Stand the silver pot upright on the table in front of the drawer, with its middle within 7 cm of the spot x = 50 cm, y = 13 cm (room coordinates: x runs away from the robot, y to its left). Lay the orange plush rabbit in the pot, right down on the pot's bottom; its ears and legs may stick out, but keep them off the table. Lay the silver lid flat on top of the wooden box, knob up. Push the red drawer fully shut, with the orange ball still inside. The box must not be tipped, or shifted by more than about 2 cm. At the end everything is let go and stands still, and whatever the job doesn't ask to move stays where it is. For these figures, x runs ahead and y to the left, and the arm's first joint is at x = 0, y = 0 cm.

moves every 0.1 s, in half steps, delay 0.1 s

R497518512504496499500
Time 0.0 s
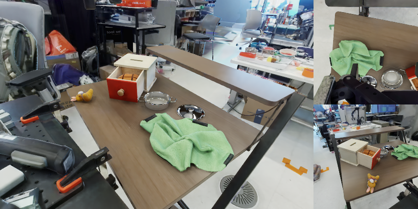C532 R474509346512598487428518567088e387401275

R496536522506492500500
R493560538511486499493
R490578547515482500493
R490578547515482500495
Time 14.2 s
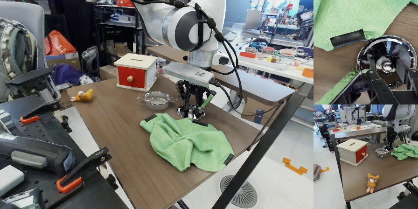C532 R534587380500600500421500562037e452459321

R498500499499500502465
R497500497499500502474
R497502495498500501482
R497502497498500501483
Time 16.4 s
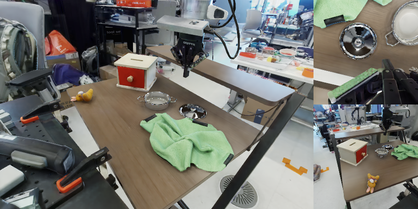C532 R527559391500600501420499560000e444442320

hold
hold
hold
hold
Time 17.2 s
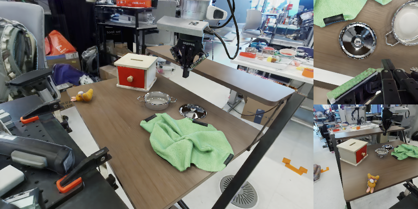C532 R527559391501600501420500559007e444443320

R532572470499530502509
R530564475499528502511
R531570480499532502516
R533566487502532501514
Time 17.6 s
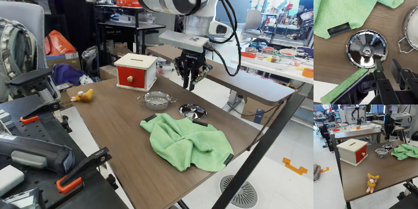C532 R530569385500600500426501567022e446447321

R534564491502532501512
R528546496502524501500
R525540501502520501500
R519534506502514501500
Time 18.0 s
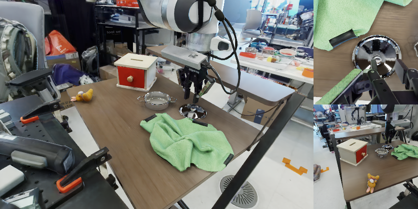C532 R533578382500600499434501575035e449453322

R517532507502512501500
R517530507502512501500
R515524506504510501500
R515522506504510501500
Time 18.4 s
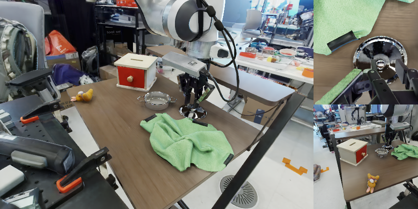C532 R534583382500600499436501576035e450457323

R513518506504508501500
R512518508502508501500
R512520510502508501500
R512516510502508501500
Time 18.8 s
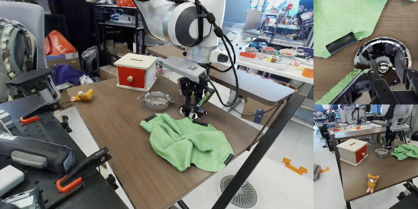C532 R534586381500600499436501577035e451459323

R510512509504508501500
R510506509504508501500
R510502509504508501500
R510502507502508501500
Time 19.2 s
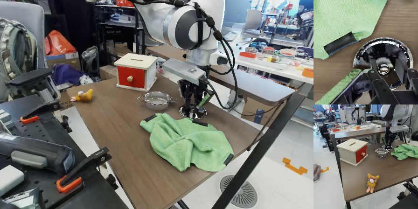C532 R535587382500600499436501577035e451461323

R510502507502506501500
R507502506502506501500
R503502505
hold
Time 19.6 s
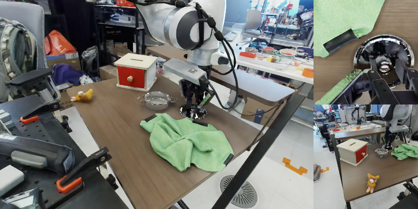C532 R536587382501600500438501579035e451461323

hold
R496502501
R494502498
R494502498
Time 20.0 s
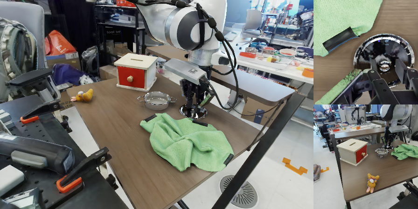C532 R536587383501600500439500579035e452462323

R494502498
R494500498
R496502499
R497502497
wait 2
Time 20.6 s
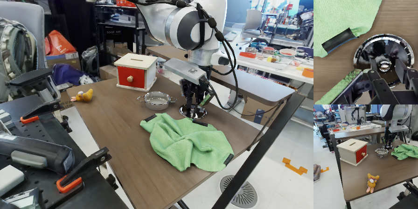C532 R536587383500600500439500579035e452462323

R499500498500498500464
R499500498500498500464
R499500498500500500467
R499502496500500500477
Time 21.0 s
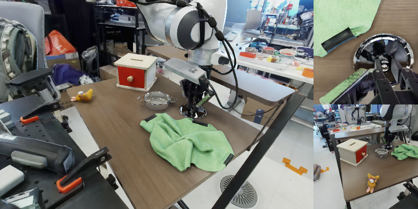C532 R536587383500600500439500579020e452462323

R499502498500498500483
R499502498500498500483
R499502498500498500483
hold
R499502498
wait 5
R499478498
R499454498
R497410497500492500490
R494366498500488500490
R474334511500484500490
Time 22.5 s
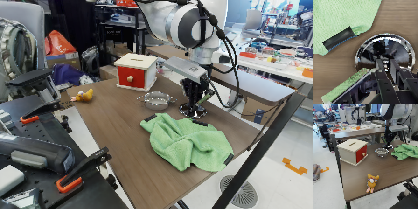C532 R536584383500600501438499578017e451460323

R472360509498488499490
R452362513498486499490
R436394519496486499490
R423414528496486499490
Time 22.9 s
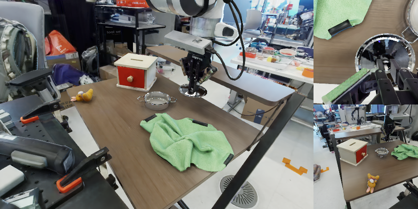C532 R533567387499600502433498574017e448449321

R415426534495488496490
R433442522495490496490
R435446523495494496490
R434450525497496495490
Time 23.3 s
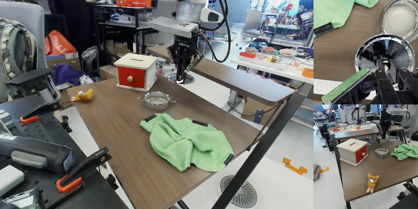C532 R523560394498600502428497569017e442442322

R428450533497496495490
R441452524497496495490
R441452531498496493490
R439454536498496493490
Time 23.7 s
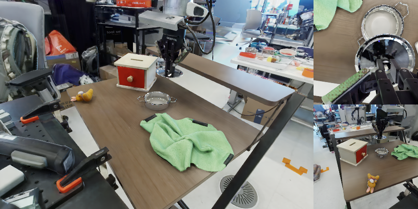C532 R513557400497600501425497566017e438439323

R435454544498496493490
R448458535498498493490
R449460539498498493490
R450460544498498493490
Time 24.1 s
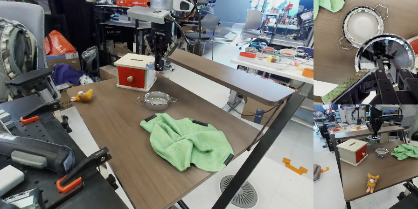C532 R504555407497600501422497563017e435437325

R443460552497496495490
R457462541497498495490
R459464548497496495490
R464464558498496493490
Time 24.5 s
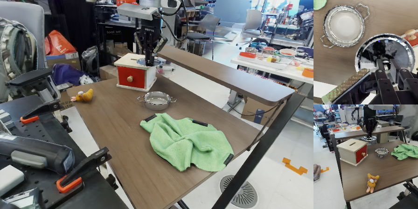C532 R495554415497600501420497560017e432436327

R463466570498496493490
R474470561498498493490
R476482568498496493490
R476490574497496495490
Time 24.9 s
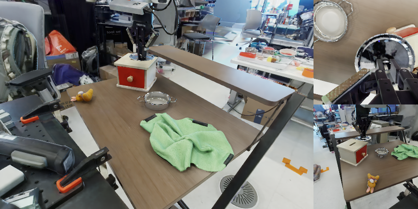C532 R487551423498600501418498557017e429437330

R477494579499496496490
R483494572
R491502560500500494490
R499508548498500493490
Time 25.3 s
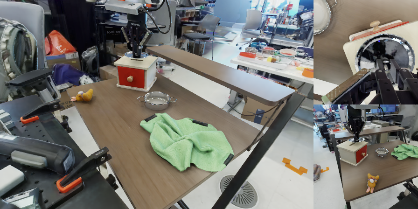C532 R481553431497600501415497553017e428442334

R503512540498502493490
R504510535498502493490
R505504533498502493490
R509494528500502494490
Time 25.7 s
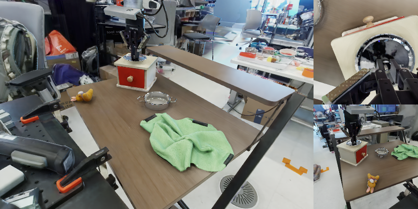C532 R479557435497600500415497552017e428446337

R510492522500504494490
R511492518500504494490
R512496516500504494490
R512498516500504494490
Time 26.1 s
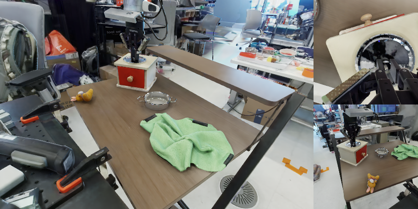C532 R479559436497600500415497552017e428448338

R512500516500504494490
R511500514500504494490
R511498514500504494490
R511498514500504494490
R511498514500504494490
R511498514500504494490
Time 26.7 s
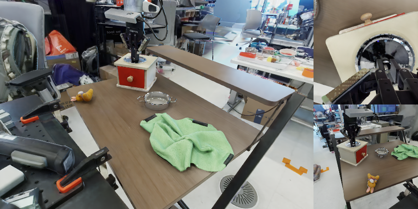C532 R479560437497600500415497552017e428449338

R509498513500502494490
R505498510
R505498506
R503498503
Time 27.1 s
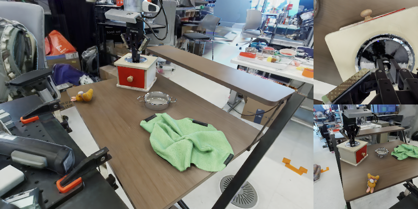C532 R480560438499600500415499553017e428450339

R504498501
hold
hold
hold
hold
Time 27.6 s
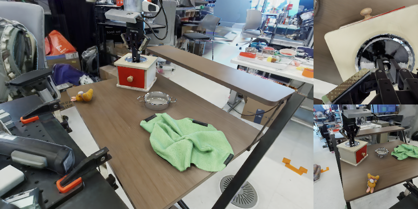C532 R480560439500600500415500553017e428450339

hold
hold
hold
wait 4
R498498499500500500525
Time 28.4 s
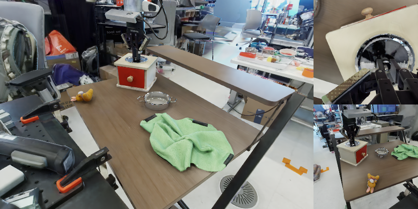C532 R481560439500600500415500553017e428450339

R498498499500500500525
R498476499500500500525
R498456499500500500516
R511434476500506500507
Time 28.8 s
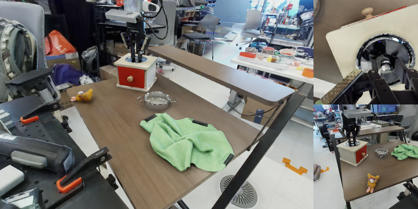C532 R481559439501600500415500553038e428450339

R521416450499510502500
R531432422497512503500
R534458399496512505500
R528484391498510506500
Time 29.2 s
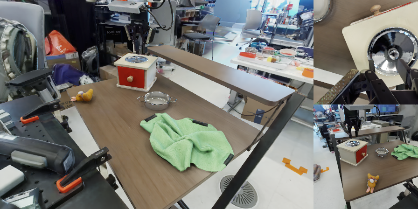C532 R487551435503600501418502557042e428446337

R524502390498510506500
R520508395501508504500
R519508401503506505500
R518512403505506506500
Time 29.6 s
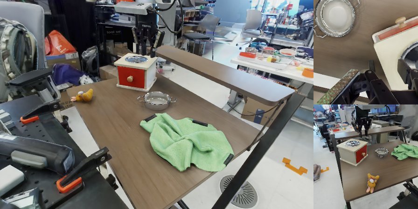C532 R495553421502600498422503562042e431440331

R519516406505506506500
R519520408505506506500
R515526413505504506500
R514532417507504506500
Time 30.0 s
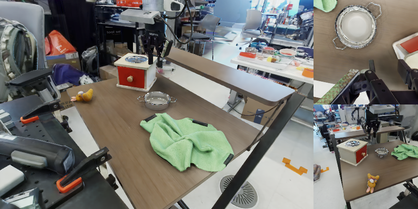C532 R502558409502600498425503566042e434438327

R513534420507504506500
R512538422507506506500
R513542427507506506500
R514546431507506504500
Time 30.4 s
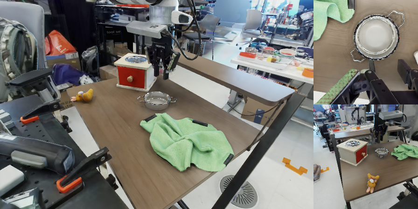C532 R507565397502600497428503569042e437438324

R512558439507506504500
R509564446507504504500
R506564458505504504500
R502548471505502504500
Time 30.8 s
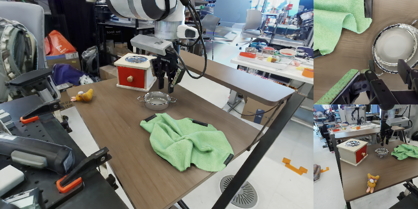C532 R511573388502600498430503572042e440440322

R496542484505500504500
R493534494507498504500
R494532498507498504500
R494528498507498504500
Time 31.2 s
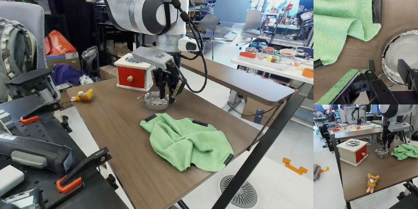C532 R512580384502600497431503572042e442443323

R496520501507498504500
R497516503507498504500
R498514506507500504500
R498516508507500504500
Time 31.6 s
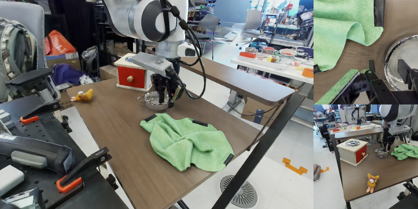C532 R512584384501600497431503572042e443445323

R498518508508500502500
R498520508508498502500
R498514508508498502500
R498508508505498504500
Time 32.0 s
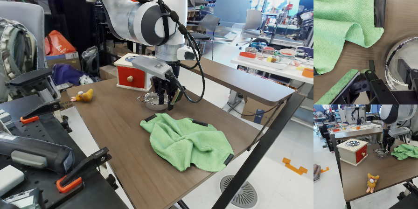C532 R512586384501600498431503572042e444446324

R500502508505498504500
R500498508505498504500
R498498506505498504500
R496498505505498504500
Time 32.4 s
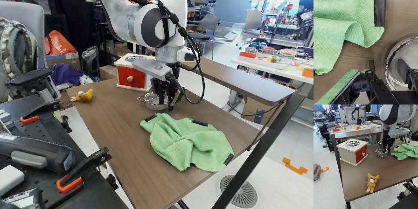C532 R512587384502600498431503572042e444447324

R497500503505500504500
R497500503
hold
R497500503
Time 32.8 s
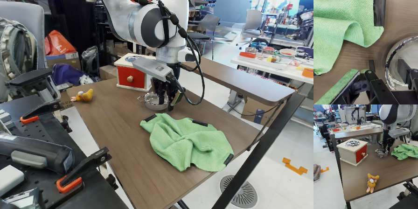C532 R512587384500600499431501572042e444447324

hold
hold
hold
hold
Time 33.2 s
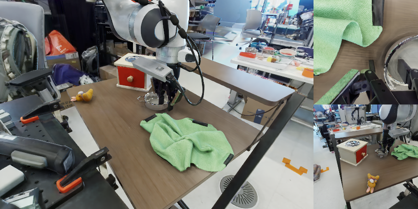C532 R512587385500600500431500572042e444447324

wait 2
R499500498500500500460
R499500498500500500460
R499500498500500500461
R499500498500500500471
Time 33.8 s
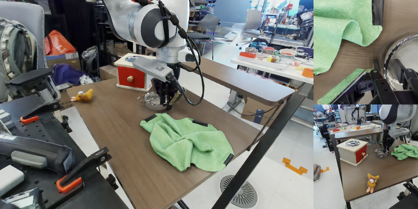C532 R512587385500600500431500572024e444447324

R499500498500500500481
R496500499500500500490
R497480497500500500491
R497460497500498500491
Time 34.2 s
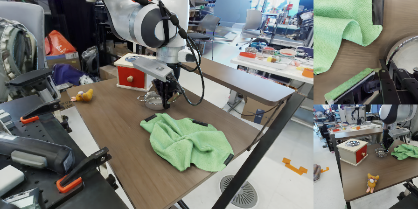C532 R512587385500600501431500572009e444447323

R485428494498494499491
R474396488498490501492
R444404479498488501492
R416424467495486503492
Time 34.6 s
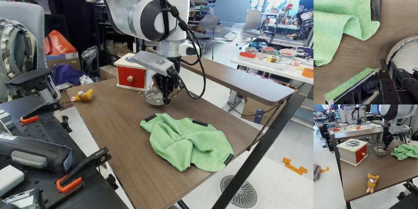C532 R512581386501600502429499571008e443443322

R399452460495486503492
R392476456496488501492
R394488456496490499492
R400492458497490497492
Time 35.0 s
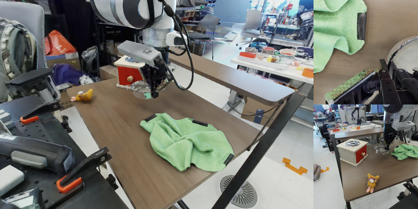C532 R499576383499600502426498567008e438434319

R402492459495490496492
R404492459495490496492
R407490462497492495492
R410498465497492495492
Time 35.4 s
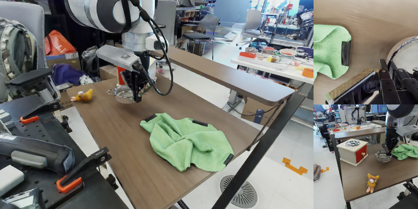C532 R485578379498600502422497563008e433429318

R418502466497494495492
R427504470497494495492
R447502476497496497492
R464504481
